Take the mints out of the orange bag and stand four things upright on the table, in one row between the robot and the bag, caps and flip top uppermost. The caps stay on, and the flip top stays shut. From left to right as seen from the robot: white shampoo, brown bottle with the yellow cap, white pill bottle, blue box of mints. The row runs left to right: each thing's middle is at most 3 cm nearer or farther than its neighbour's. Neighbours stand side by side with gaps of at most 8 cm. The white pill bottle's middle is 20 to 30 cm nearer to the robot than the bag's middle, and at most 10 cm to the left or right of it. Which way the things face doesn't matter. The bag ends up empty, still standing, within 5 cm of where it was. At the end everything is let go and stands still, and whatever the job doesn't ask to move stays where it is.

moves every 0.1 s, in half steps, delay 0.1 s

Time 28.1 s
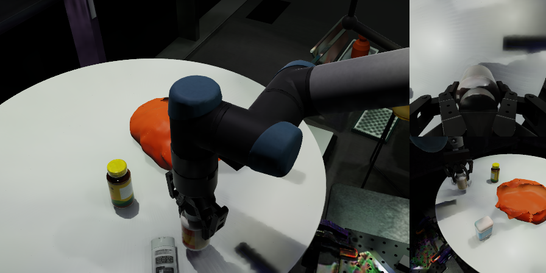C541 R496665377500600500568500427053

R503486505
R502492504
R500496503
hold
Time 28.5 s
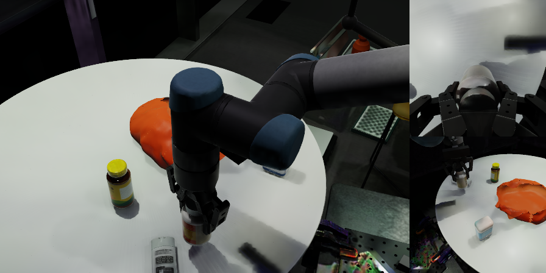C541 R496663377500600500568500427053

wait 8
R509506512
R529510544498498499490
R561518587498494499490
R599524629500492500490
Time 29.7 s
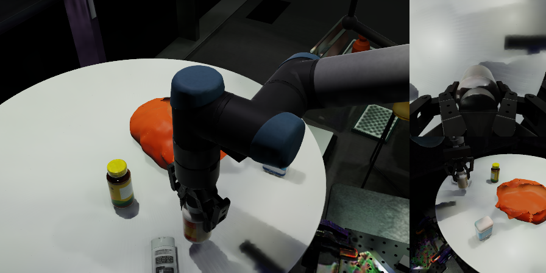C541 R498664380500600500569500427053

R634530659500490500490
R661534670500488500490
R671536661500488500490
R664534635500488500490
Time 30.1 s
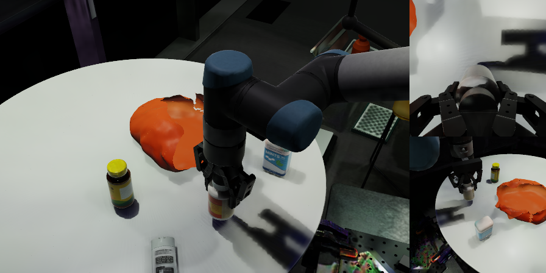C541 R514668400500600500572500430053

R633526600500492500490
R591518562
R555510533
R530504516
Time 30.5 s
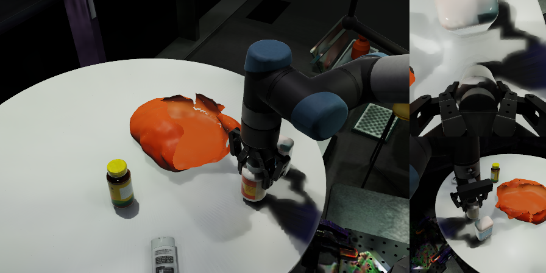C541 R528671411500600500574500433053

R515502507
R508500503
R504500501
hold
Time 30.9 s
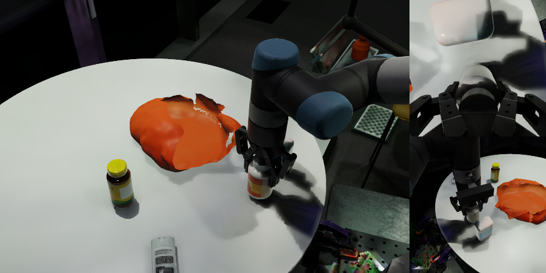C541 R530671412500600500574500433053

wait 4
R498502499
R498504499
R498506499
R498508499
R498510499
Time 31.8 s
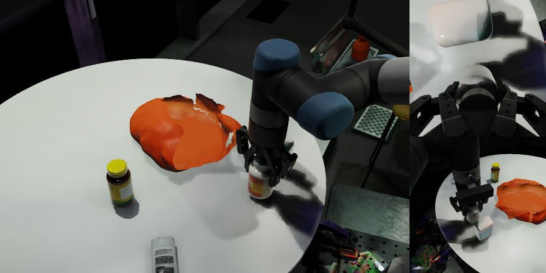C541 R530671412500600500574500433053

R498510499
R498510499
R500510500
R501512498
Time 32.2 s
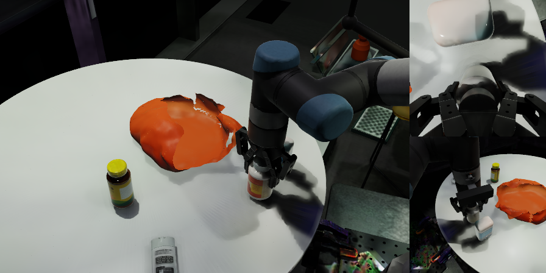C541 R530672412500600500574500433053

R501512498
R501512498
R501510498
R500508500
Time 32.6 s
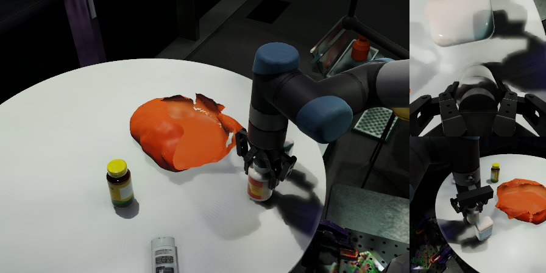C541 R530673412500600500574500433053

R500506500
R500504500
hold
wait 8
R501502498500500500532
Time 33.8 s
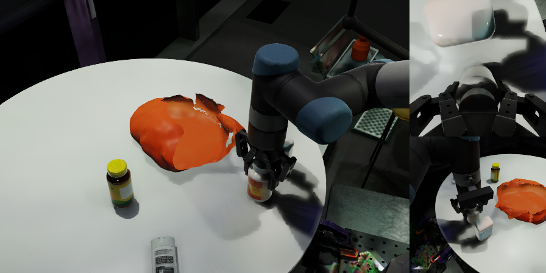C541 R530673412500600500574500433053

R501502498500500500532
R501500498500500500532
R501500498500500500532
R501488498500500500532
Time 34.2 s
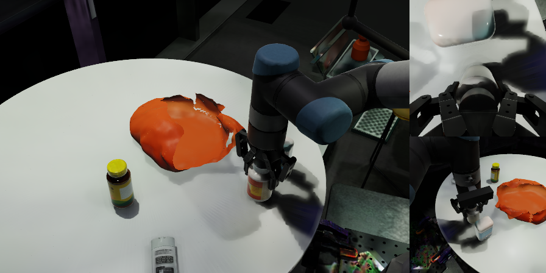C541 R530674412500600500574500433067

R501476498500500500518
R500464500
R499454502
R499452502
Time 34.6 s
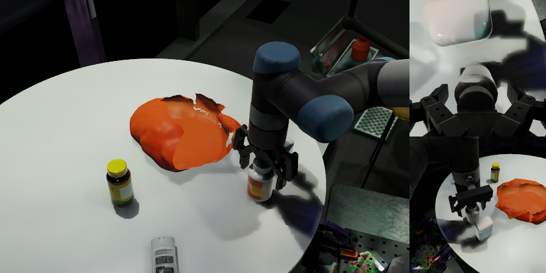C541 R530671412500600500574500433085

R499450502
R498448503
R498446503
R498444503
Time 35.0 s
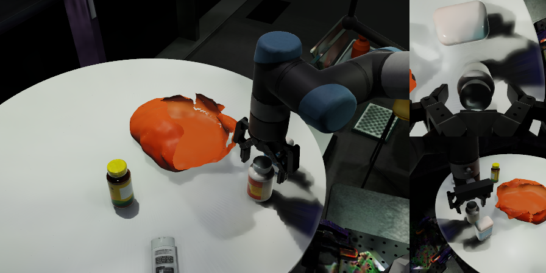C541 R530666412500600500574500433085

R498448503
R499460502
R499470502
R499480502
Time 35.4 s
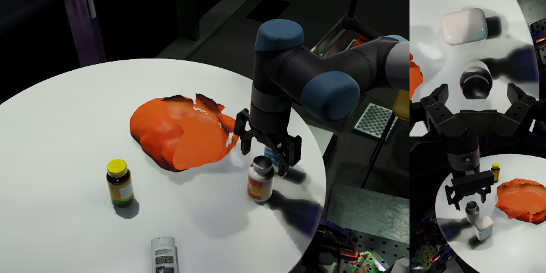C541 R530661412500600500574500433085

R498486503
R498490503
R498492503
R498494503
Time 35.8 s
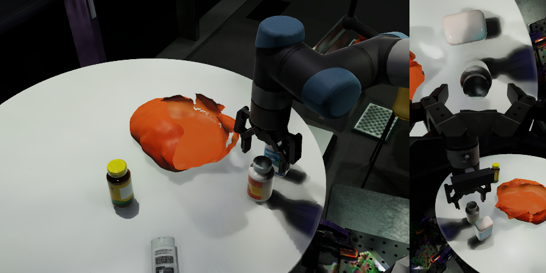C541 R530660412500600500574500433085

R499494502
hold
hold
hold
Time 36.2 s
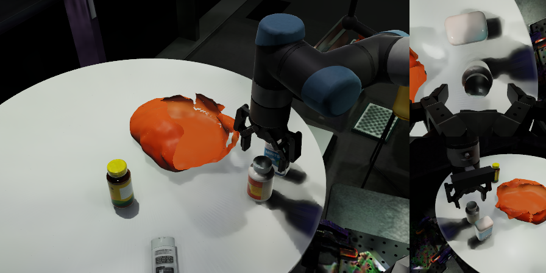C541 R530659412500600500574500433085

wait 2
R486498504498498499500
R448486515498494499500
R386470528498490499500
R316460536500486500500
R247458530500482500500
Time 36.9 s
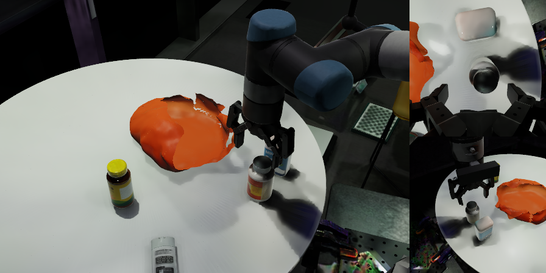C541 R522657414500600500576500435085

R286470520500486500500
R248482500500484500500
R228496474498482499500
R280504472498486499500
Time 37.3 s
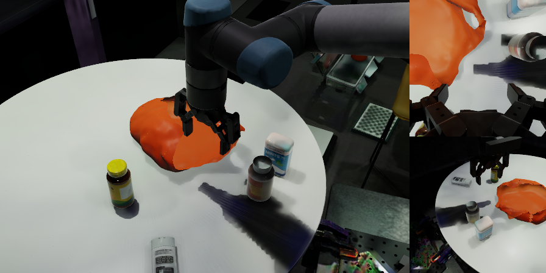C541 R497652417500600501580500440085

R269514450498486499500
R288522440498486499500
R321524440500488500500
R372522452500492500500
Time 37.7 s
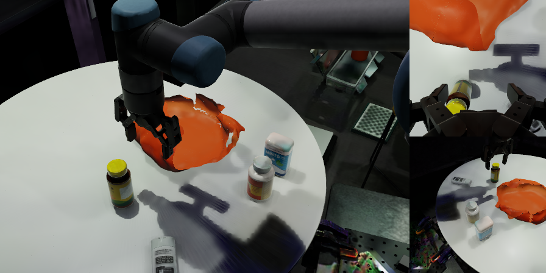C541 R466653411500600500584500445085

R421518468
R458512482
R481510492
R492508497
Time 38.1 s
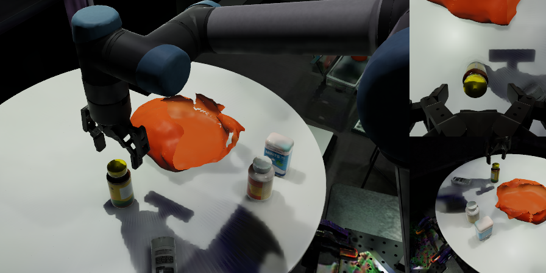C541 R456654407500600501585501447085

R498506499
R500504500
hold
hold
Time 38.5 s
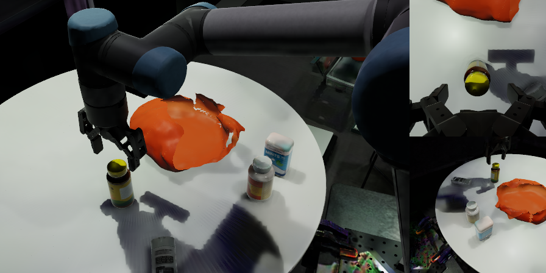C541 R456655407500600500585500447085

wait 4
R500532503
R500592503
R500622503
R502610501
R503580500
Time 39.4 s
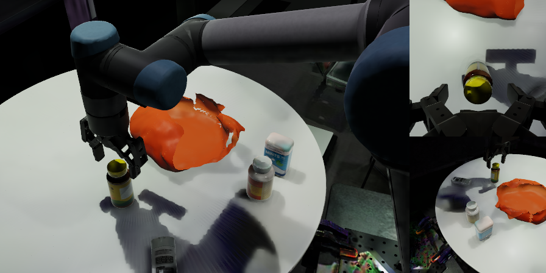C541 R455663407500600500585500447085

R503548500
R503526500
R502516501
R502508501
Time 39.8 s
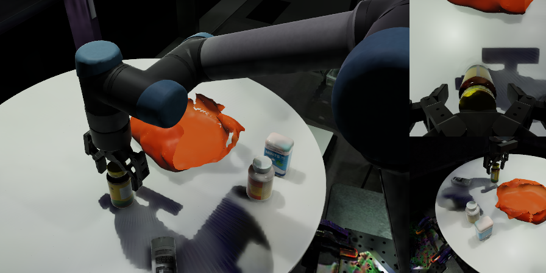C541 R456670407500600500585500447085

hold
hold
hold
hold
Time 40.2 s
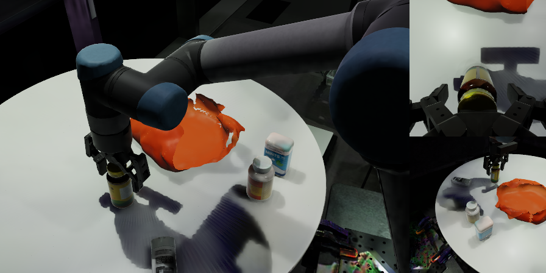C541 R456671407500600500585500447085

hold
hold
hold
R497496500
R497496500
R497496500
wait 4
R500500500500500500460
R500500500500500500460
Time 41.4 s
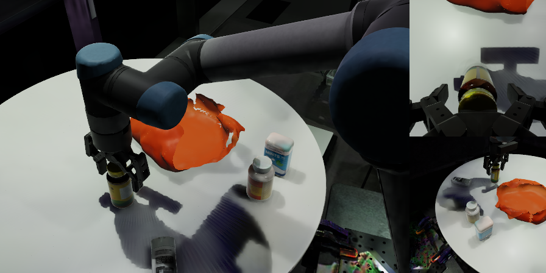C541 R456671407500600500585500447085

R500500500500500500460
R500498500
R500498500500500500460
R500498500500500500460
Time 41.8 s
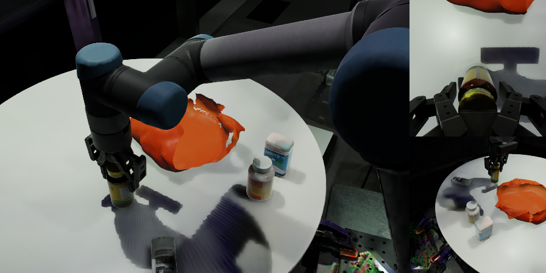C541 R456671407500600500585500447047

R501488498500500500460
R504476498500500500460
R507464498500500500460
R508458496
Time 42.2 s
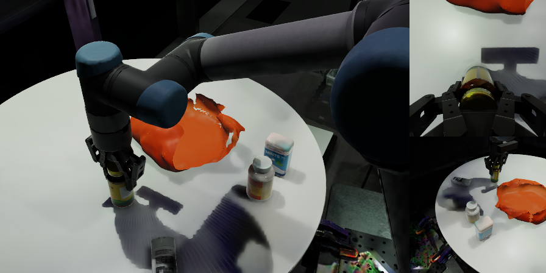C541 R456670407500600500585500447047

R510454497
R510452497
R510452497
R507464501
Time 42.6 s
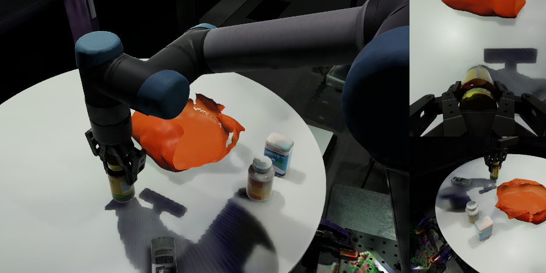C541 R457664407500600500585500447047

R506476502
R503486502
R503492502
R503496502
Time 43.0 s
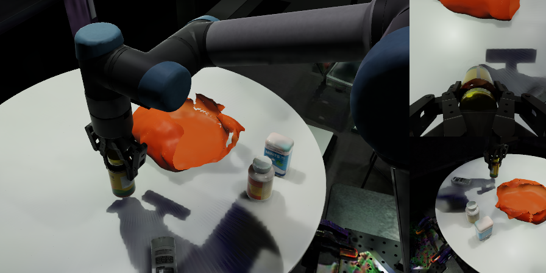C541 R457661406500600500585500447047

hold
hold
hold
hold
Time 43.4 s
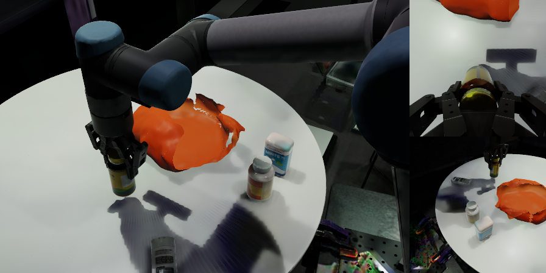C541 R458660407500600500585500447047

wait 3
R514500498
R551496497
R607494493
R668496485
R722504471
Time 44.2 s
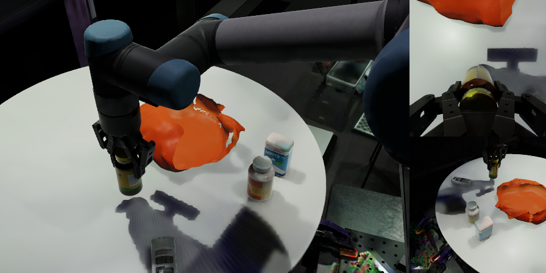C541 R466660407500600500585500447047

R756518453
R706520456
R708534443
R697546434
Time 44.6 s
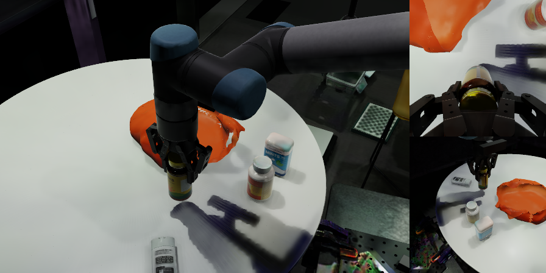C541 R493661402500600500585500447047

R685552430
R651548438
R603536454
R561524471
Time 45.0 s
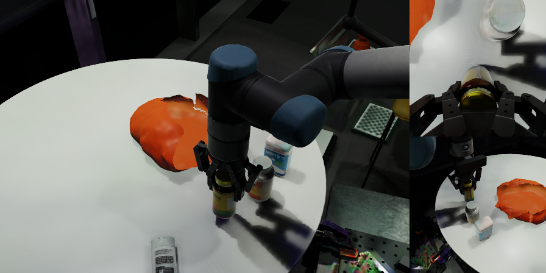C541 R514666394500600500585500447047

R532514485
R516508492
R505504497
hold
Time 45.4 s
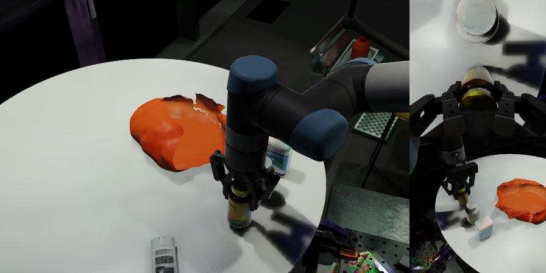C541 R518668392500600500585500447047

R496500502
R495498503
R495498503
R495498503
R496498502
hold
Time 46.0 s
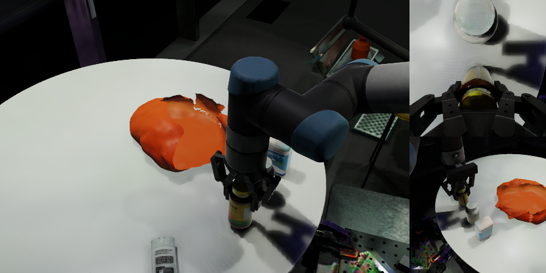C541 R518668393500600500585500447047

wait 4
R501502498
R500504500
R500506500
R500508500
R501510498
R501512498
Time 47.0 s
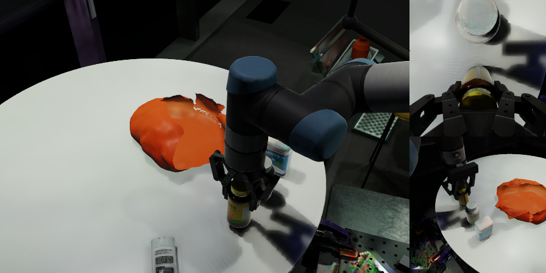C541 R518668393500600500585500447047

R501512498
R501512498
R501512498
R502512497
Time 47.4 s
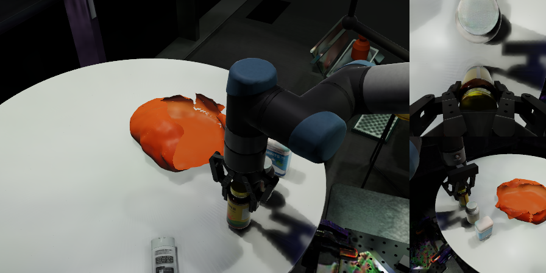C541 R518669393500600500585500447047

R502512497
R504510498
R504508498
R503508500
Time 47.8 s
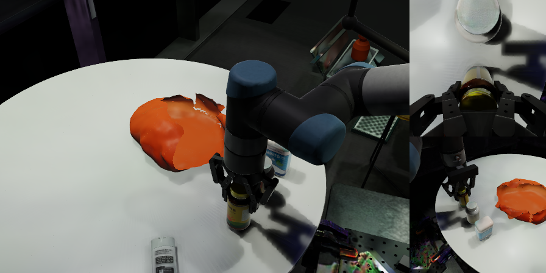C541 R518670393500600500585500447047

R503506500
R503506500
R501504498
hold
hold
